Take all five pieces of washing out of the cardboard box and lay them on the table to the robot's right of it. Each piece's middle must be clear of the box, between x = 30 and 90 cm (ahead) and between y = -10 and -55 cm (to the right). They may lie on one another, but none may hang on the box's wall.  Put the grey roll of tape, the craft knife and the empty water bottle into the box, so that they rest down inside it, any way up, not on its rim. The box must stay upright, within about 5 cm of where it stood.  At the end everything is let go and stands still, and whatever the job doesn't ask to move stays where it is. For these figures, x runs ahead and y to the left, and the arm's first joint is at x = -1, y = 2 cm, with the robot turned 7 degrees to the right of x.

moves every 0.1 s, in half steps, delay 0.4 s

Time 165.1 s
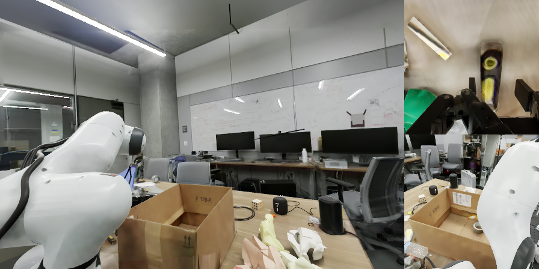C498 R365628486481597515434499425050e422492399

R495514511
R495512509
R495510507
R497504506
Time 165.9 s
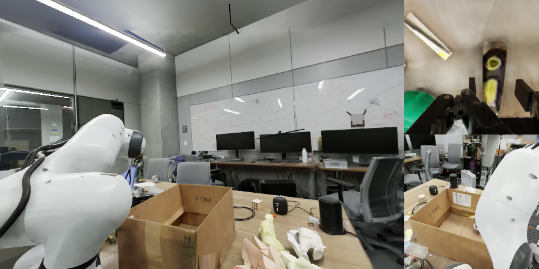C498 R364630487481597516434499425050e421494400

hold
hold
hold
R502500496
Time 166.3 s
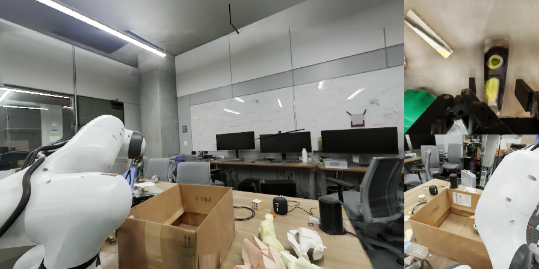C498 R364630488481597516433499426050e421495400

R502500496
R502500496
R502500496500500500460
R502500496500500500460
R502500496500500500460
R500498496500500500461
R500498498500500500470
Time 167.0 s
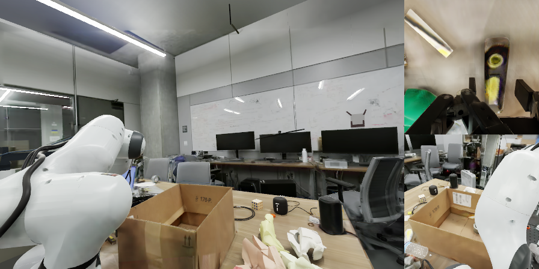C498 R364630488481597517433500426049e421495400

R500498498500500500476
R500498498500500500476
R500498498500500500476
hold
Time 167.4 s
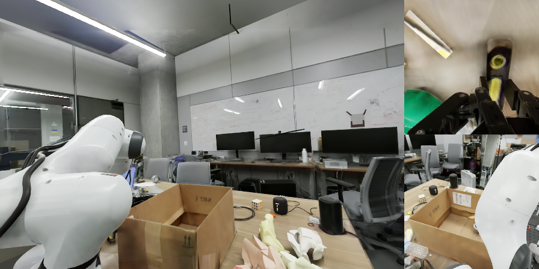C498 R364630488481597517433500426024e421495400

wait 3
R510450497
R519404494
R545370491498516500490
R568352482496532500490
R587356470494544501490
R598364461494552501490
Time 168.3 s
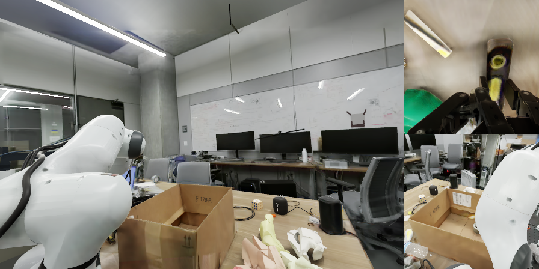C498 R364629488481597517433500426024e421493399

R602374456494554499490
R601378454494556499490
R570412462494538501490
R539444469494522501490
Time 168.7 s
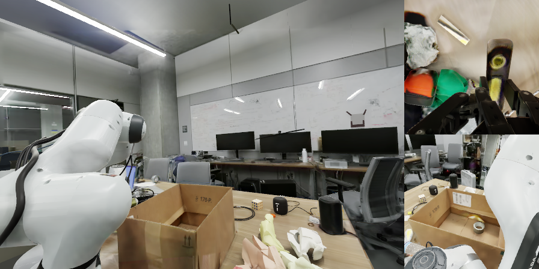C498 R372610489483596522423501437024e424479392

R511474477494510501490
R500494484494504501490
R497500492494502501490
R496498496
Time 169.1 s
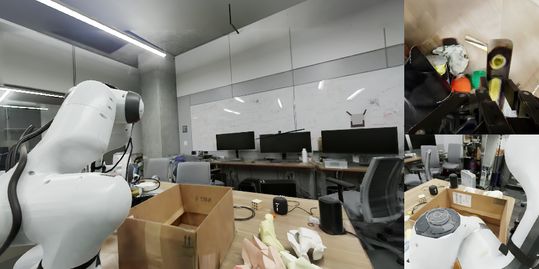C498 R386594486489596525410501457024e427465382

R494496501
R494494503
R497494506
R499494508
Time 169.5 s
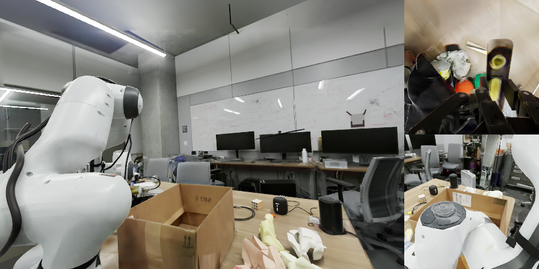C498 R388592483490596524408500460024e427463379

R501498508
R501500506
hold
R500504502
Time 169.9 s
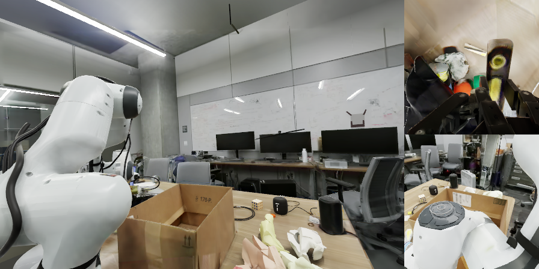C498 R387592482490597523408499461024e427462379

R500504500
R500504500
R528470495500516502490
R557436489500532500490
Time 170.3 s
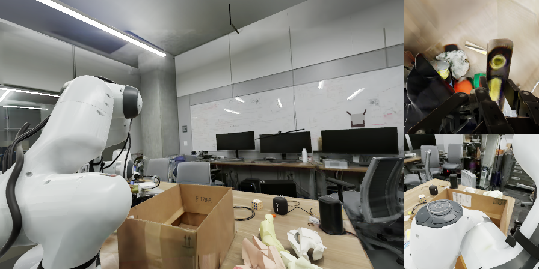C498 R387591483490597523408500460024e427462379

R585406482500548500490
R599384471500556500490
R606380458500558500490
R609386447500560500490
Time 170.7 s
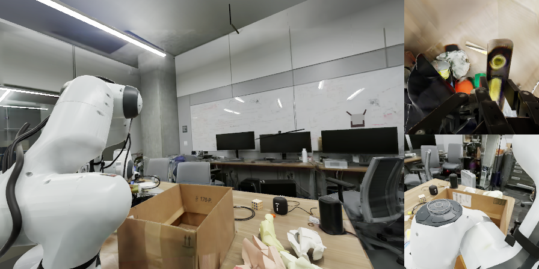C498 R388591484490597523407499463024e427462378

R614396443500554500490
R618404442502548500490
R610424445502538500490
R603440448502530500490
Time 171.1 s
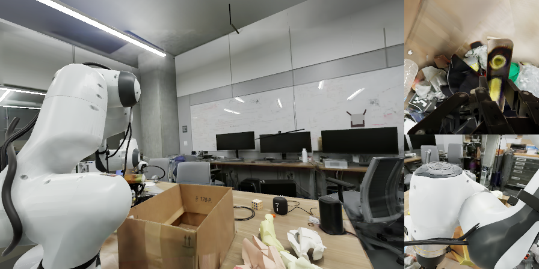C498 R403576484496597525401500486024e429455369

R595452451502526500490
R568468458502520500490
R568478460502520500490
R572486462502520500490
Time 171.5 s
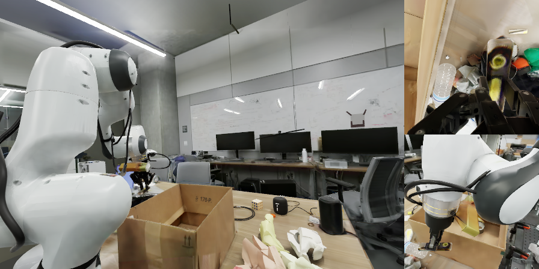C498 R420561480502597526400500508024e432448357

R586488460502522500490
R573490466502518500490
R575502465502516500490
R575516465502514500490
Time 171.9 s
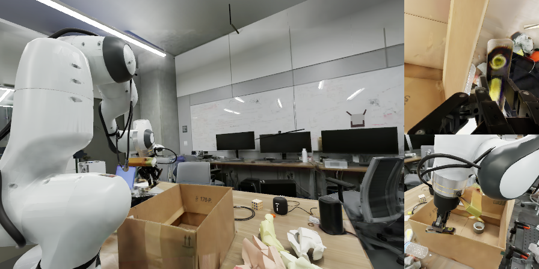C498 R432556476505596526401500517024e434445350

R583526466502514500490
R567524472504510500490
R564534479504508500490
R562544481504506500490
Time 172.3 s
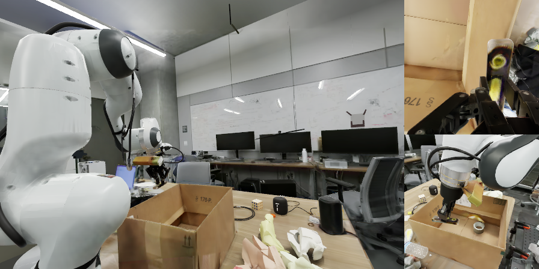C498 R443555473507596526403500525024e436445347

R566556482504504500490
R555552488
R555562490504504500490
R553568492
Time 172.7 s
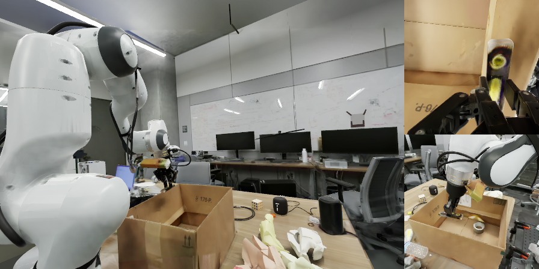C498 R454559469508597524405500530024e437445347

R558578493504504500490
R548566495
R550570494
R550574496504504498490
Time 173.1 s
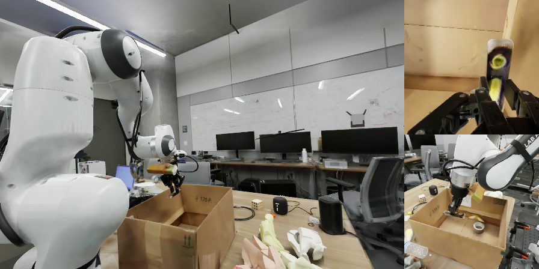C498 R462566466508597524405500533024e439446350

R554580494
R544568495
R546572495504504500490
R548574495
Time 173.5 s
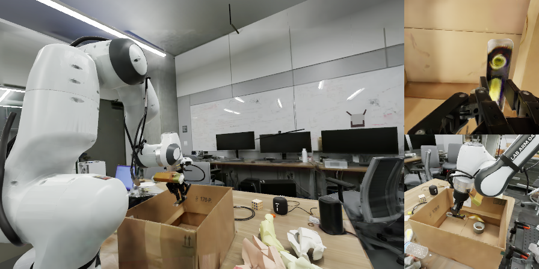C498 R470576465509597523406500534024e441448356

R554580496504504500490
R544566499
R545570503502504500490
R545572507
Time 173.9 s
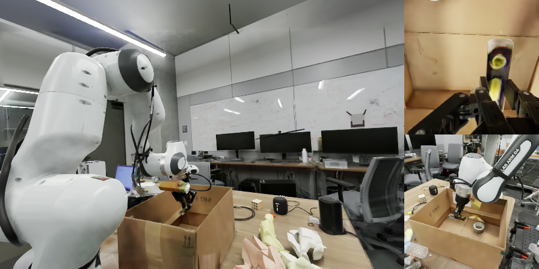C498 R476586463509597523407500536024e444451362

R549578506504504500490
R543568509
R537576508
R531582510504502502490
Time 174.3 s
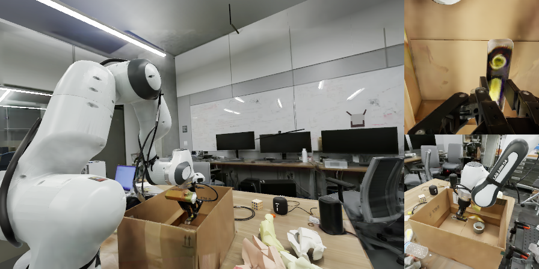C498 R484595460510597522408501538024e448455368

R529588511
R523578511
R518572514
R508564515506502499490
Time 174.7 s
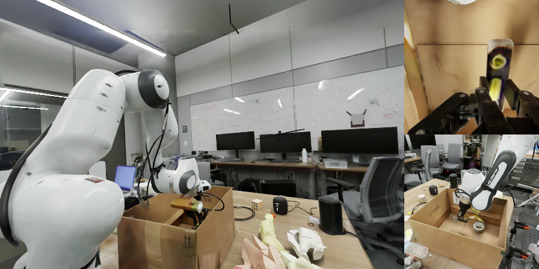C498 R490605459510597521408501540024e452461374

R502556518506502499490
R498550516506500499490
R498542514506500501490
R498536514506500501490
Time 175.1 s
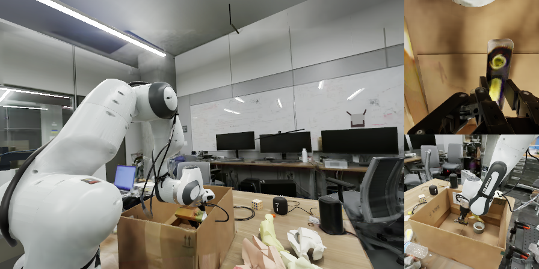C498 R493616458510597520409501540024e457467380

R499530512506500501490
R501528512506500499490
R501526512
R499526510
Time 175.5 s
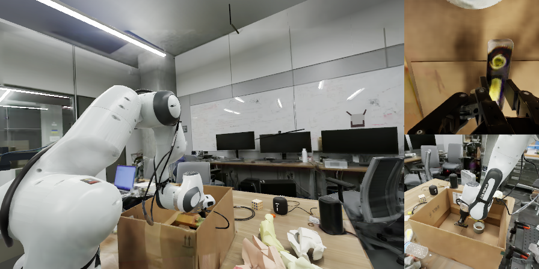C498 R493623459510597521409501540024e459472383

R499522510
R499516510
R499510510
R499506510
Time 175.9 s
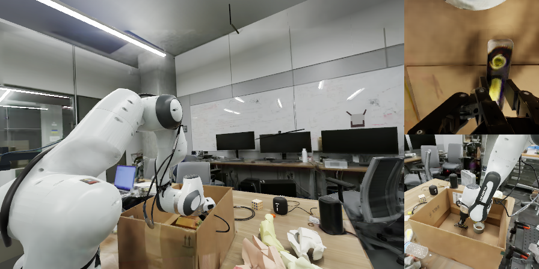C498 R493626459510597521409501540024e460475385

R499506508
R497506506
R498506502
hold
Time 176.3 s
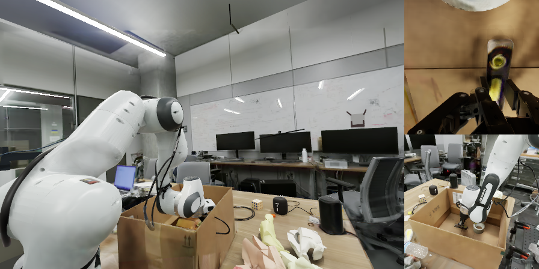C498 R494628459511597521409501540024e460476386

hold
hold
hold
R498496500500500500526
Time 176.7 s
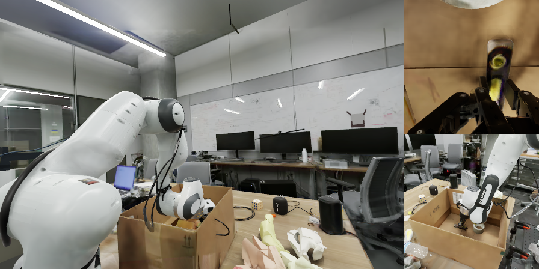C498 R493628460511597523409500541024e461477386

R498494498500500500526
R500494498500500500526
R500494498500500500519
R500494498498500500511
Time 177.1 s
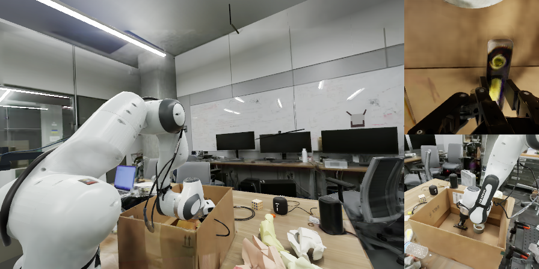C498 R493628460510597523409500541024e461477386

R500496496
R500496496
R497496494
R497496494
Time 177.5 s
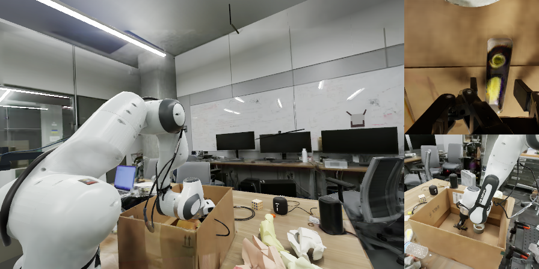C498 R493628460511597524409500541048e461477386

R497496494
R497496494
R497496494
R500496496
R500498496
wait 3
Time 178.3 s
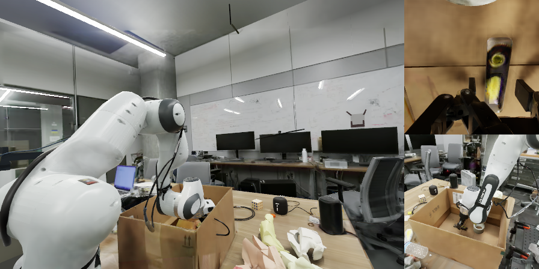C498 R493628460510597523409500541050e461477386

hold
hold
hold
hold
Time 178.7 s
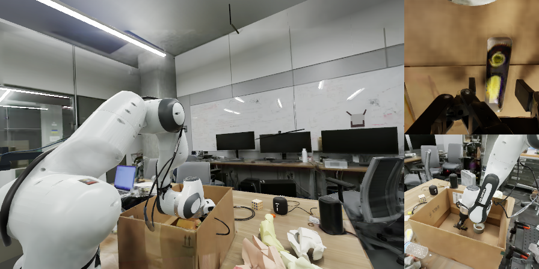C498 R494628460510597523409500540050e461477386

hold
hold
R495454491
R490408481
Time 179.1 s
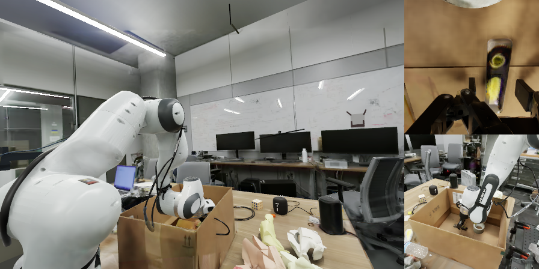C498 R493628460510597522408500540050e460476385

R477368489
R465342496
R453336511
R446340522
R443348529500500500524
R447356532500500500524
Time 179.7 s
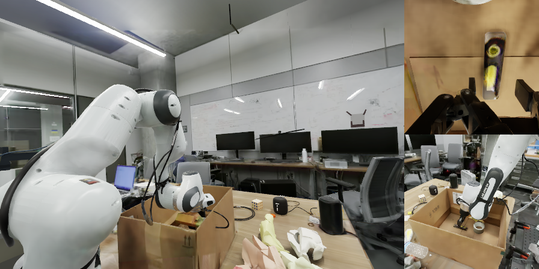C498 R493618460511597523408501540050e457469381

R448362536500502500522
R448366542498502500513
R442372555498502500505
R438376570
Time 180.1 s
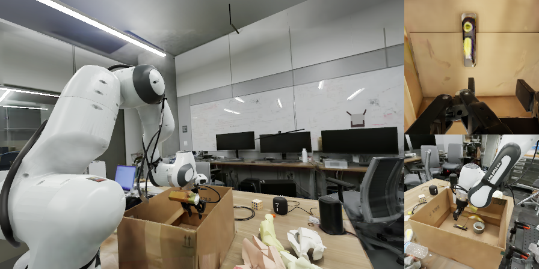C498 R485594464511597523408501540056e448456369

R429390583497500490500
R422404591496500482500
R422432591493498477500
R426456589493500473500
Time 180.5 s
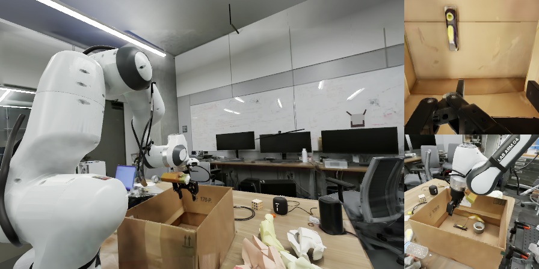C498 R476574470510597523408500540073e442450360

R434472588493500471500
R458492575494500479500
R459504579494500479500
R457510583493500477500
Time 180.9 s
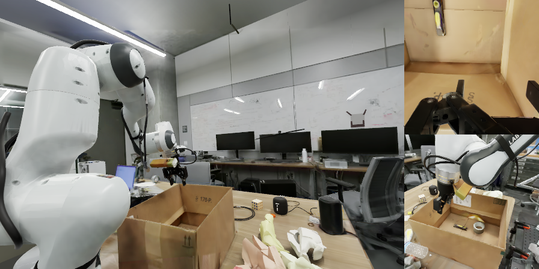C498 R463559479517596521408509538073e438448358

R446512591493500473500
R451512580494500479500
R445522583493498477500
R445530585493498475500
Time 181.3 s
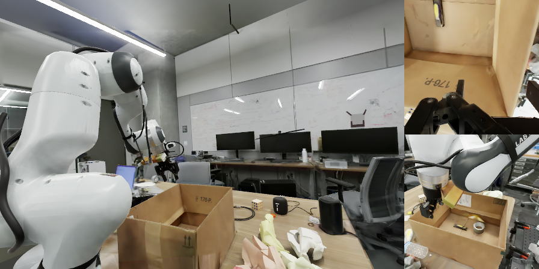C498 R454555486529594517409521537073e434451362

R440538589493498471500
R451536578496500478500
R452552576496500482500
R458566575496500484500
